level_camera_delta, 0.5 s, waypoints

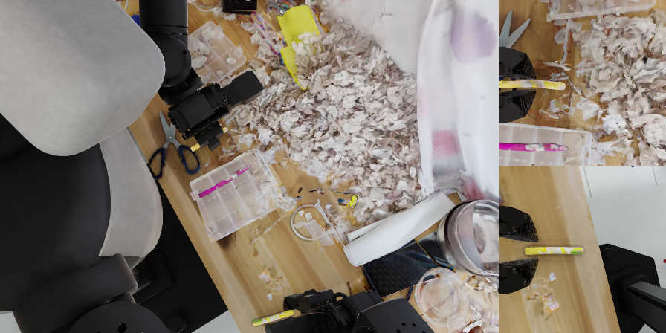R 84 911 -88, -33 94 -9, -26 0 96, 22. L -93 890 300, 1 99 12, 54 10 -84, 11. Camera 943, 0 97 25, 100 0 0

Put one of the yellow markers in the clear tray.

R500500500500500500501 L529490369487510499489
